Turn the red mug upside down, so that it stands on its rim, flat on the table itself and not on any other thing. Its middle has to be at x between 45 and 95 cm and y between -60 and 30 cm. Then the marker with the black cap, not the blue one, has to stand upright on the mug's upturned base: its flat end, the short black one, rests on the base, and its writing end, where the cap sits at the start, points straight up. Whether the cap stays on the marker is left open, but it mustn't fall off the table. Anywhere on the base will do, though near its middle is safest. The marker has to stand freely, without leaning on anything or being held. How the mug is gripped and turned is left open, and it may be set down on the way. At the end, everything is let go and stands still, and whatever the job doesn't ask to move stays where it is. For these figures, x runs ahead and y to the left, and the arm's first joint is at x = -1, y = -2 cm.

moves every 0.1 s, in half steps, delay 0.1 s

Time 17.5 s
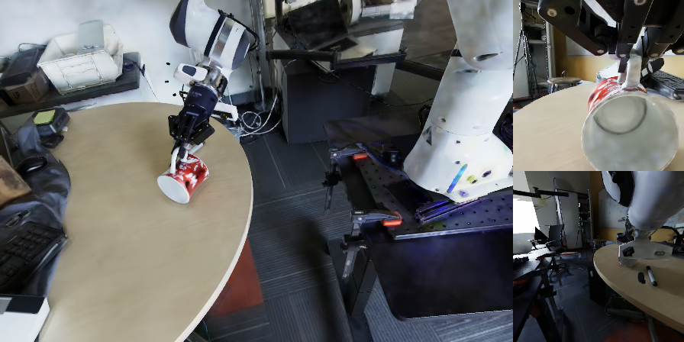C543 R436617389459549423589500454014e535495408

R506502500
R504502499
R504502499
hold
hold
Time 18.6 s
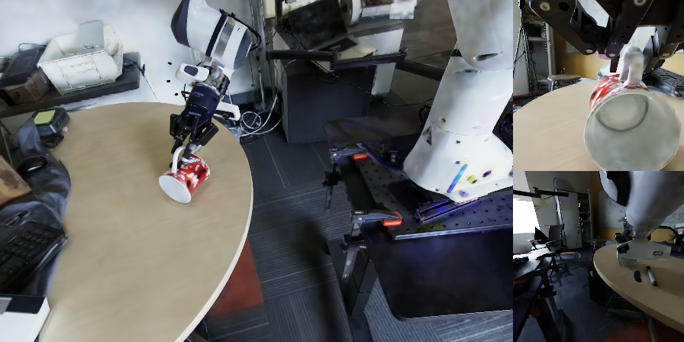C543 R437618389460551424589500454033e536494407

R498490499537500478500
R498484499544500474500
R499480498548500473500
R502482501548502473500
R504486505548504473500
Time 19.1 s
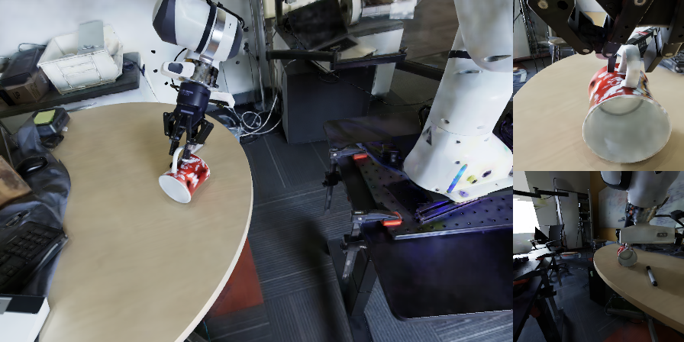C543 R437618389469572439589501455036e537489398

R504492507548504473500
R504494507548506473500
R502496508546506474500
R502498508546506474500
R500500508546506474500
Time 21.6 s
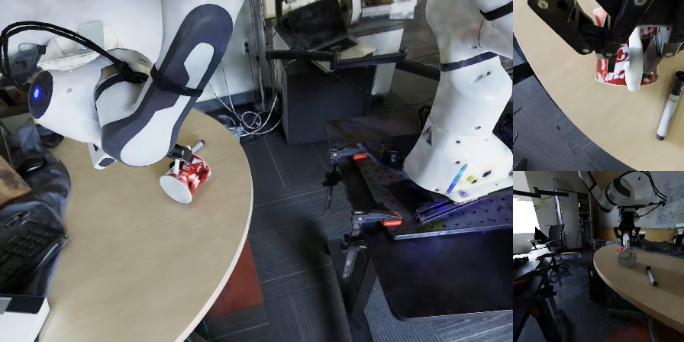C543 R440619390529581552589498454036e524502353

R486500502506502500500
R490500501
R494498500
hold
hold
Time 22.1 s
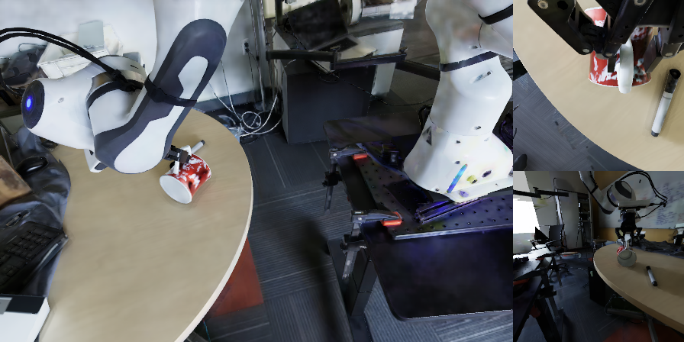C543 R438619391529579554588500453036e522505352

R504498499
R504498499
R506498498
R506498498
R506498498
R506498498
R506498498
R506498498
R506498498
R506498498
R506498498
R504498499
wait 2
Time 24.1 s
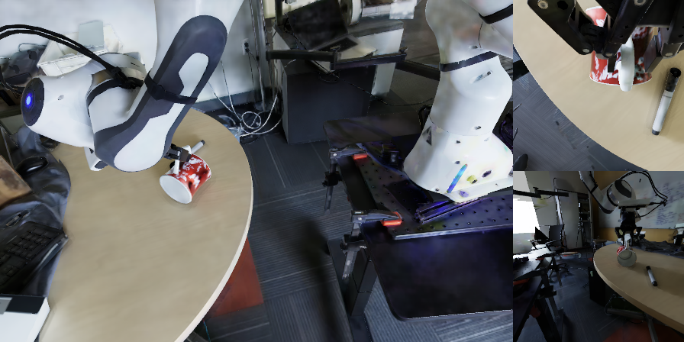C543 R439618391529579554588500452035e522504352

R498502501498498501466
R498502501498498501476
R498502501500500500486
R496502501500500500486
R496502501500500500486
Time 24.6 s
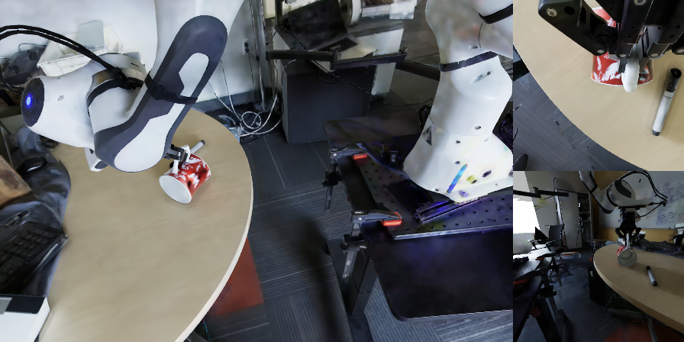C543 R439618391529579554588500453014e523504353

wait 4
R496492501497500503490
R496480501495500504490
R496468501480498510490
R501454502465500517490
R507452502454500522490
R513452502449502524490
R518464503447502524490
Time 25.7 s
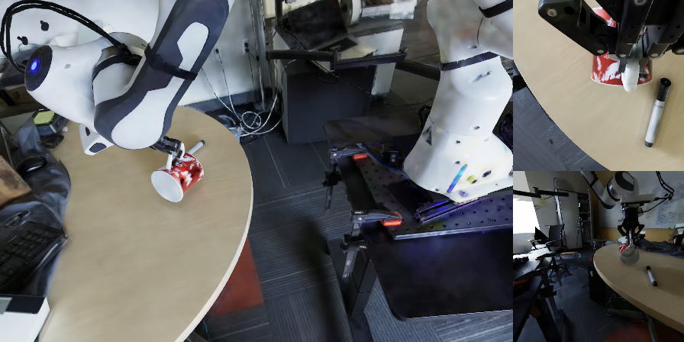C543 R435616392521588543589501454014e525498358

R521478500447502524490
R519490501447500524490
R517498501447500524490
R513502502447500524490
R512504505447500526490
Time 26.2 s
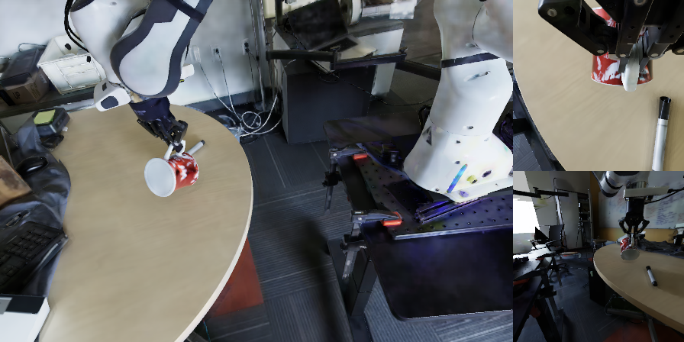C543 R436615394507599512589499454014e532488370

R508506506447500526490
R507508508449500526490
R505512509449500526490
R502516508450500528490
R500522506450500528490
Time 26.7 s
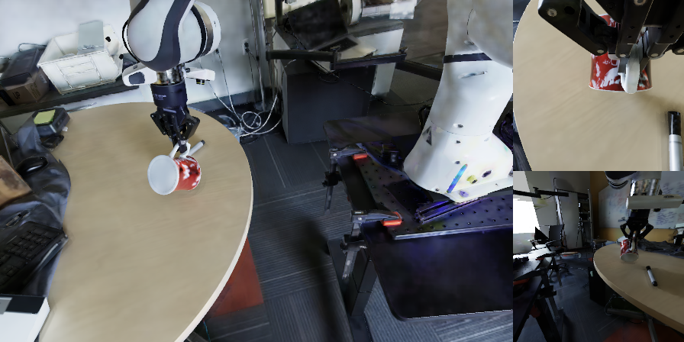C543 R437619397491597479589498455014e535487383

R498528507450500528490
R495540504451500525490
R494548500449498524490
R492560494447496524490
R488568489447496524490
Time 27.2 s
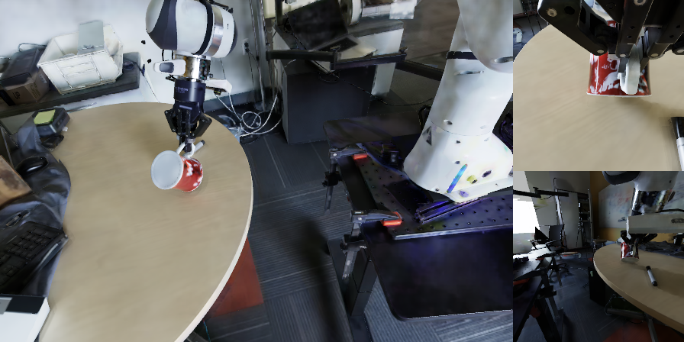C543 R438622400475584452589500455014e535490397

R484560488460498518490
R481558487465498515490
R479550485470498511490
R478544484474498510490
R479538485480498508490
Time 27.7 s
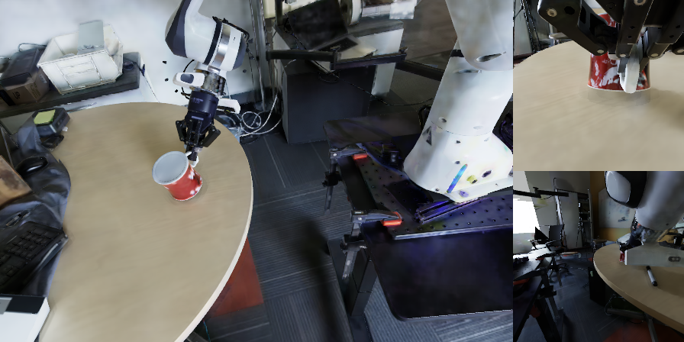C543 R438631400468569435590500456014e533498408

R482534489485500507490
R483532491489500503490
R484528490490500503490
R486528489490500503490
R487526491490500503490
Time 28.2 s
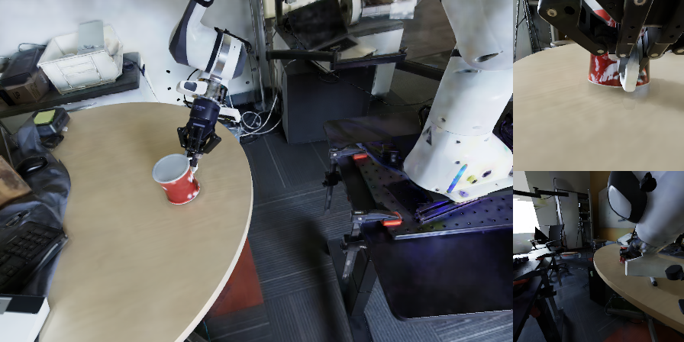C543 R438635400467565432590500456014e530503411

R489522491492500502490
R489518493492500502490
R489514493492502500490
R489510493492502500490
R489510493492502500490
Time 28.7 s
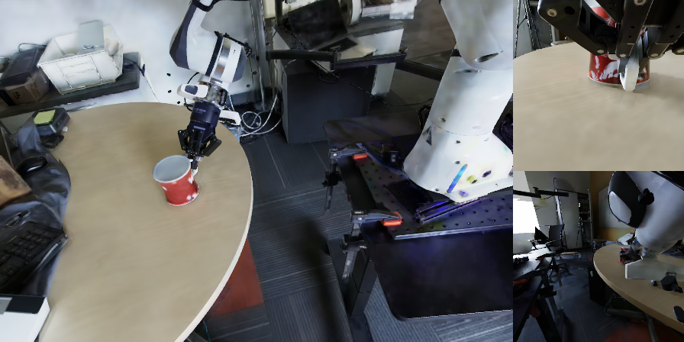C543 R437637400467565432590500457014e530505412

R489510493492502500490
R490508495494500502490
R493506496
R496504499
R500504500
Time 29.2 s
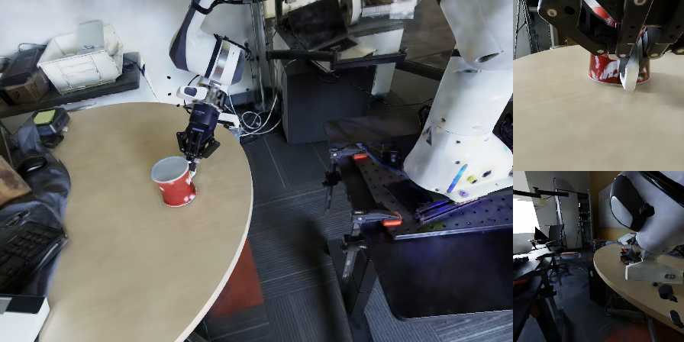C543 R436638399466562430590500456014e529506413

R502504499
R504504501
R504504501
R504506501499500498540
R504508501499500498540
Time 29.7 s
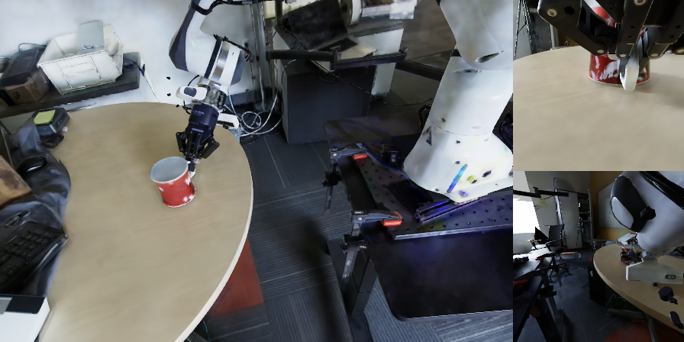C543 R436638398466562429590500456014e529507413

R507500510499500498540
R510488518502500499532
R516460541502500499523
R526434559500500500514
R529404569514502492505
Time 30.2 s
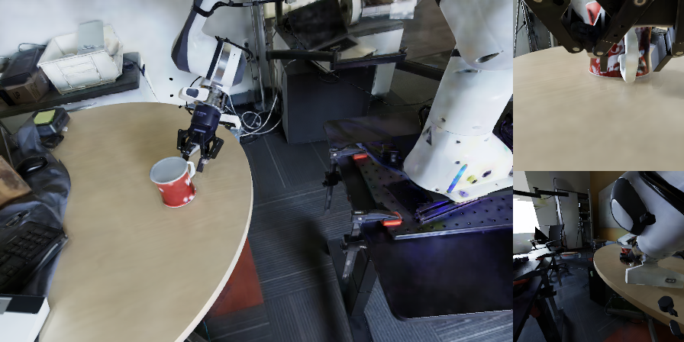C543 R437639401466562430590499456053e529507413

R530382572528504483500
R521378556540506473500
R517380537547508467500
R509400522550510466500
R505418517552512466500
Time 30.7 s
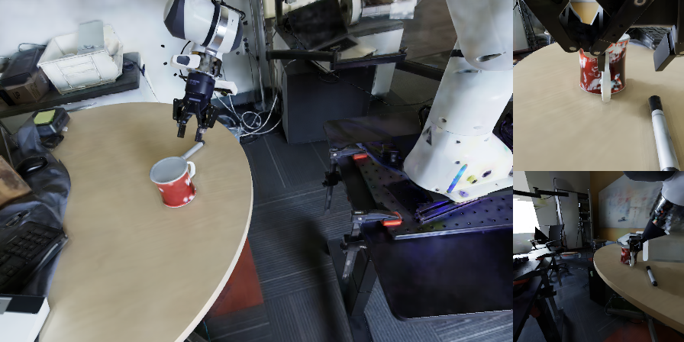C543 R437623414471575441589498454056e534496408

R501436516553514467500
R496448520553514467500
R492460521553516469500
R484466524552516472500
R478478523553516474500
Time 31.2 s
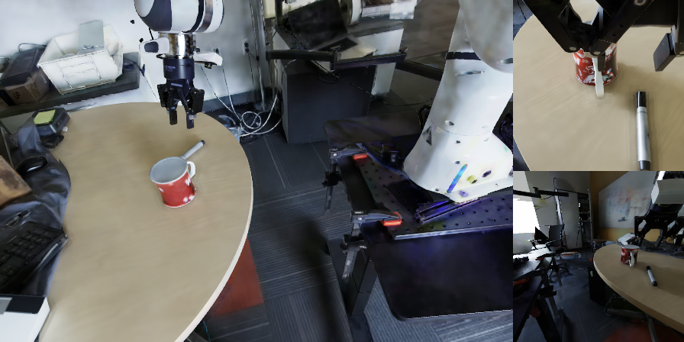C543 R435614416487594469586495449056e534489394

R472488525551516474500
R471508523549516475500
R473524523545514476500
R477530521538512480500
R481528520529510485500
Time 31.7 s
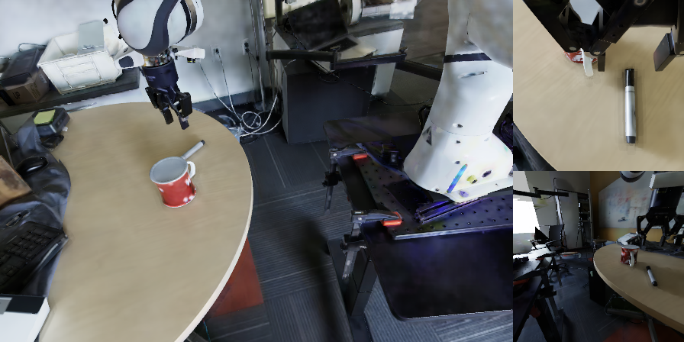C543 R432616418502600497582497443056e529492384

R485520519522508489500
R489510518519508492500
R491504517515508495500
R491502513515508495500
R493502511513506496500
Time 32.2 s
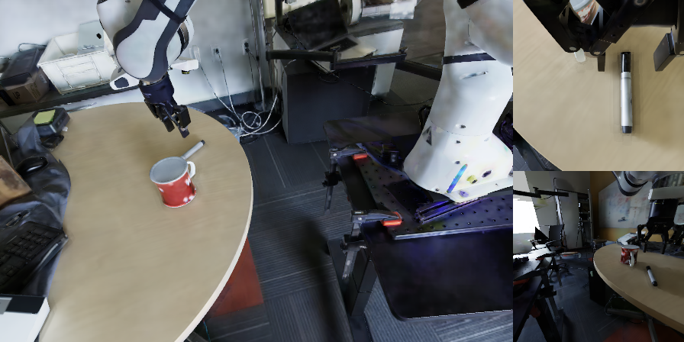C543 R430622419508599507580498441056e524498381

R495500510513506496500
R494494508511506497500
R494488508510506497500
R494484508508504498500
R494482508506504500500
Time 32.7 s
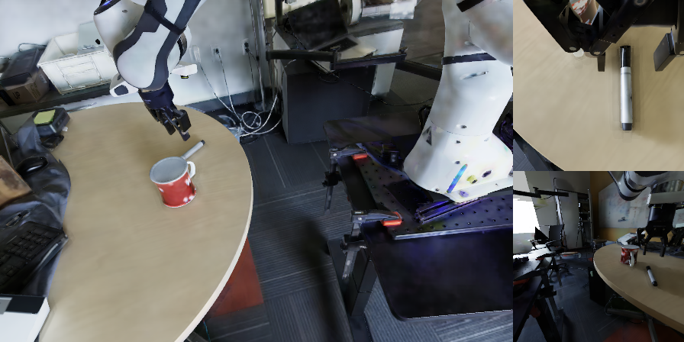C543 R430624420510599511580498440056e522500380

R494482508506504500500
R497486505504504501500
R498490501
R502494499
R504496499
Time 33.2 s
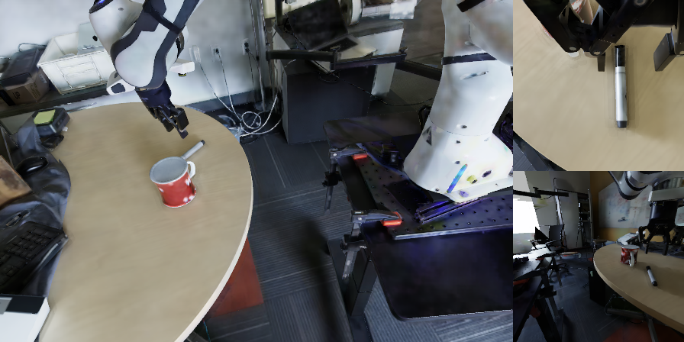C543 R429623421510599513579500439056e522500379

R504496499
R504496499
R504498499
R503498497
R503498497
R503498497
R504498499
R504498499
R504500499
R504500499
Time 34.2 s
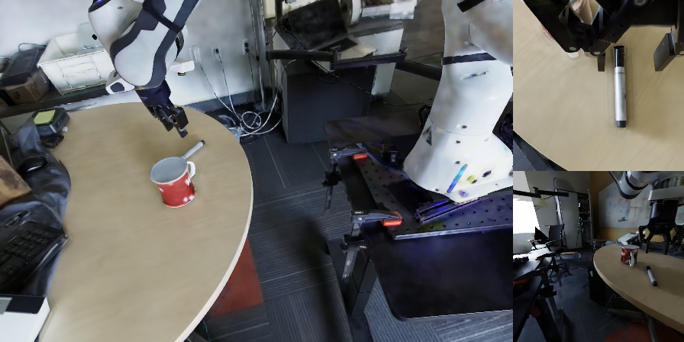C543 R429622421510599513579500438056e522500379

R504502499
hold
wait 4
R499528504
R501558510500496500500
R500580515
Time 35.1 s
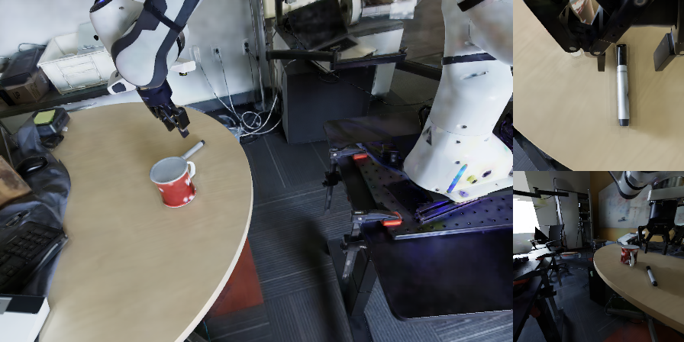C543 R430623421511599513579499438056e522500379

R497590518
R493588519
R488576516
R486564515499496504500
R483544511497496505500
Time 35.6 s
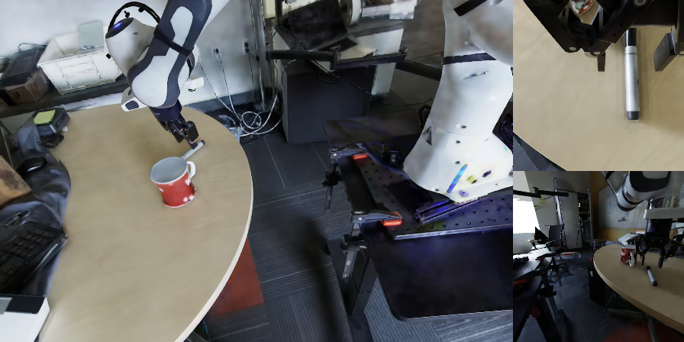C543 R433634422512598514579499439056e519504380

R482538510497496505500
R484534509
R484534509
R484538509
R483536507
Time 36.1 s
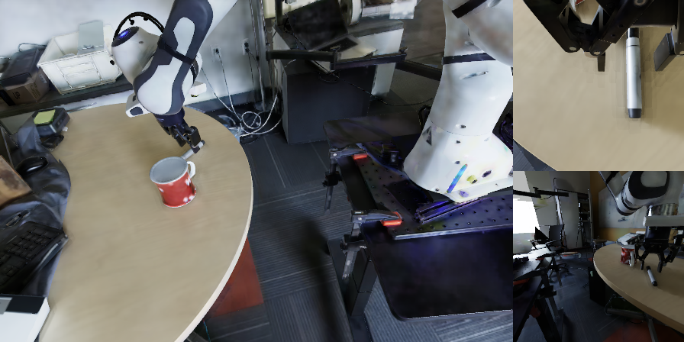C543 R433639423512598514580499440056e518507381

R483536507
R483534507
R481530508
R481526508
R481522508497498503460
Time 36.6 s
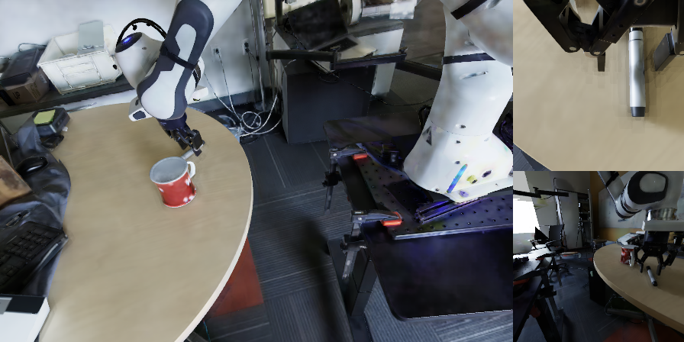C543 R434642423512598514580499440056e517508381

R479520506497498503460
R479518506497498503460
R479518506497498503460
R481518506499500502466
R485514505499500502476
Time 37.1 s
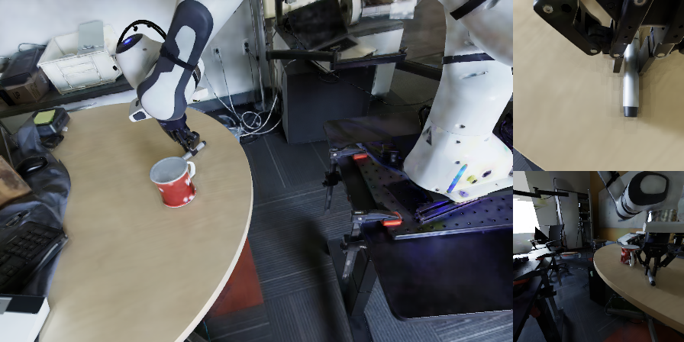C543 R433643424511598514580499440020e516509382

R490510501499500502484
R496510499500500500485
R499510498500500500485
R501510498
R503510497
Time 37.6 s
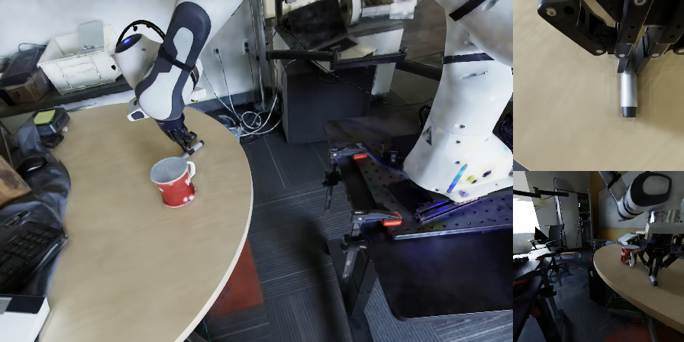C543 R431643425510599513580500440015e516510382

R503510497
R503510497
R503510497
R503510497
R503510497
R503510497
R503510497
R503510497
R503510497
R503510497
R503486495
R503464495498500501490
R502424487484498509490
R502384479469496516490
R508362471459494523490
R521354465453494525490
R534366452452492523490
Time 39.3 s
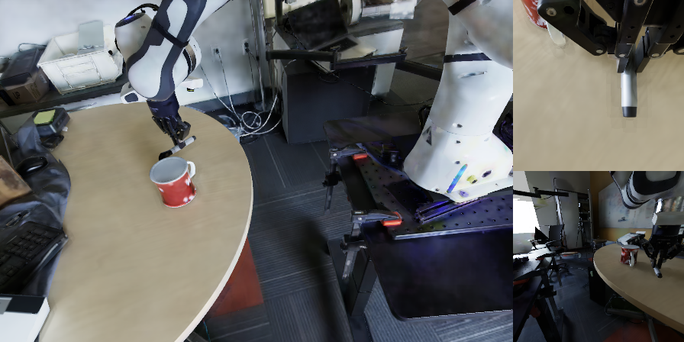C543 R426633423500600500581500442015e520505387

R539384442452492521490
R541402434452490521490
R539414430454490520490
R538424430454488522490
R538430430454488522490
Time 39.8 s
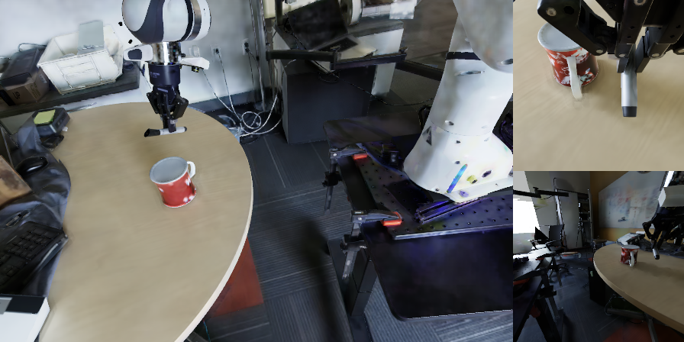C543 R426616416484594470584497445015e531494397

R536436431454488522490
R536440431454488522490
R534446431454488522490
R533452430454488522490
R533458430455490524490
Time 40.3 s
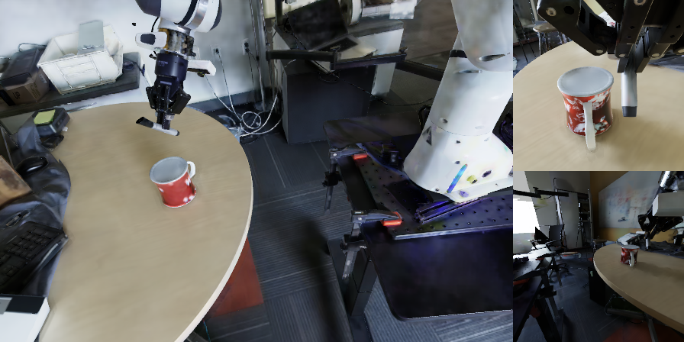C543 R426607406471577443587496450015e536492404

R531464430455490524490
R527472431455488524490
R525480432454488522490
R522488435452488523490
R520494435453488525490
